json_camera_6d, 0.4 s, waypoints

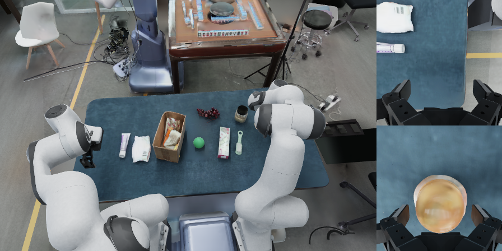R 467 -29 1386, 2 55 83, 8 83 -55, 85. L -410 138 989, 5 56 82, 6 82 -57, 85. Camera 1192, -2 -55 -83
{"right": {"position": [0.467, -0.029, 1.386], "rotation": [0.997, -0.077, 0.023, 0.076, 0.828, -0.555], "gripper": 0.085}, "left": {"position": [-0.410, 0.138, 0.989], "rotation": [0.997, -0.075, -0.004, 0.059, 0.822, -0.566], "gripper": 0.085}}

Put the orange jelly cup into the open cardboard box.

{"right": {"position": [0.468, -0.019, 1.402], "rotation": [0.997, -0.076, 0.024, 0.077, 0.830, -0.553], "gripper": 0.085}, "left": {"position": [-0.410, 0.138, 0.989], "rotation": [0.997, -0.075, -0.004, 0.059, 0.822, -0.567], "gripper": 0.085}}
